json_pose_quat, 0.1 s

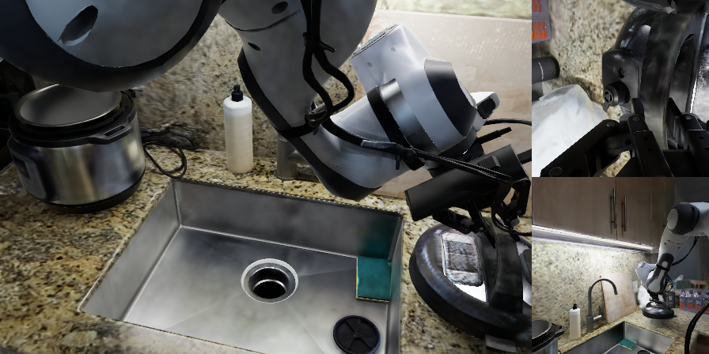R 519 -458 325, 3 -60 -80, -10 79 -60, 25. Camera -55 -287 787, 77 25 -59, 31 -95 0
{"arm": {"position": [0.519, -0.458, 0.325], "rotation": [0.002, 0.052, -0.946, 0.319], "gripper": 0.025}}

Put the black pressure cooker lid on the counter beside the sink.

{"arm": {"position": [0.531, -0.490, 0.278], "rotation": [0.010, 0.032, -0.945, 0.326], "gripper": 0.000}}
